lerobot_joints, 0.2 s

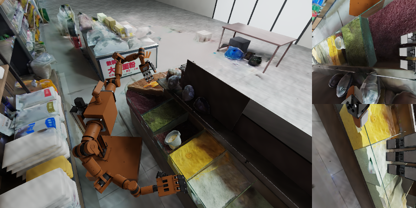R joints 120 -70 -67 -74 -89 -37 109, 684 -486 243, 9 28 -96, -79 61 10, 81, tips -132 -43 139, -182 -132 129, -161 -164 127, -137 -191 114. L joints -102 26 -111 97 -87 -119 59, 455 676 498, 63 -72 -29, -48 -6 -88, 121, tips -131 38 143, -217 178 106, -191 209 105, -162 233 93. Torso joints 512. Base. Head 0 41. Camera 569 -919 1517, -3 72 -69, 100 5 0
{"right_j1.pos": 119.9, "right_j2.pos": -70.3, "right_j3.pos": -67.4, "right_j4.pos": -74.2, "right_j5.pos": -88.9, "right_j6.pos": -36.9, "right_j7.pos": 109.3, "right_grip.pos": 71, "right_thumb_x.pos": -132.5, "right_thumb_y.pos": -43.1, "right_thumb_z.pos": 139.0, "right_index_x.pos": -182.2, "right_index_y.pos": -132.4, "right_index_z.pos": 129.0, "right_middle_x.pos": -161.1, "right_middle_y.pos": -164.0, "right_middle_z.pos": 126.9, "right_ring_x.pos": -137.2, "right_ring_y.pos": -190.9, "right_ring_z.pos": 114.0, "left_j1.pos": -101.7, "left_j2.pos": 26.4, "left_j3.pos": -111.4, "left_j4.pos": 96.8, "left_j5.pos": -87.4, "left_j6.pos": -119.1, "left_j7.pos": 59.1, "left_grip.pos": 100, "left_thumb_x.pos": -131.3, "left_thumb_y.pos": 37.6, "left_thumb_z.pos": 143.2, "left_index_x.pos": -216.5, "left_index_y.pos": 177.9, "left_index_z.pos": 106.5, "left_middle_x.pos": -191.5, "left_middle_y.pos": 208.8, "left_middle_z.pos": 104.9, "left_ring_x.pos": -161.6, "left_ring_y.pos": 233.0, "left_ring_z.pos": 93.3, "t1.pos": 512.3, "forward.pos": 0.0, "left.pos": 0.0, "turn_left.pos": 0.0, "pan.pos": 0.0, "tilt.pos": 41.1}

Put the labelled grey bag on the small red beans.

{"right_j1.pos": 119.9, "right_j2.pos": -70.3, "right_j3.pos": -67.4, "right_j4.pos": -74.2, "right_j5.pos": -88.9, "right_j6.pos": -36.9, "right_j7.pos": 109.3, "right_grip.pos": 71, "right_thumb_x.pos": -132.6, "right_thumb_y.pos": -43.3, "right_thumb_z.pos": 138.8, "right_index_x.pos": -182.2, "right_index_y.pos": -132.4, "right_index_z.pos": 128.9, "right_middle_x.pos": -160.5, "right_middle_y.pos": -163.5, "right_middle_z.pos": 127.1, "right_ring_x.pos": -137.3, "right_ring_y.pos": -190.9, "right_ring_z.pos": 113.9, "left_j1.pos": -101.7, "left_j2.pos": 26.4, "left_j3.pos": -111.4, "left_j4.pos": 96.8, "left_j5.pos": -87.4, "left_j6.pos": -119.1, "left_j7.pos": 59.1, "left_grip.pos": 100, "left_thumb_x.pos": -131.5, "left_thumb_y.pos": 37.6, "left_thumb_z.pos": 143.1, "left_index_x.pos": -215.8, "left_index_y.pos": 177.4, "left_index_z.pos": 107.1, "left_middle_x.pos": -191.5, "left_middle_y.pos": 208.8, "left_middle_z.pos": 104.9, "left_ring_x.pos": -161.3, "left_ring_y.pos": 232.8, "left_ring_z.pos": 93.6, "t1.pos": 512.3, "forward.pos": 2.5, "left.pos": -4.1, "turn_left.pos": -1.1, "pan.pos": 0.0, "tilt.pos": 41.1}
